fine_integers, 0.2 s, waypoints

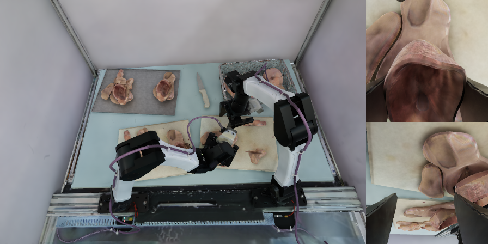R 316 -135 87, -5 8 -100, -97 -24 3, 77. L 209 -108 28, 69 -44 -58, -56 -83 -4, 76. Camera -200 16 931, 53 4 -85, -2 -100 -6
31588,-13458,8732,-24461,19150,1288,7670,20879,-10802,2845,24718,-7910,13002,7550

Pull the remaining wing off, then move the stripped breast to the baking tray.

30636,-9754,8008,-25245,19294,997,7562,19884,-10591,1894,24940,-8305,12313,5396
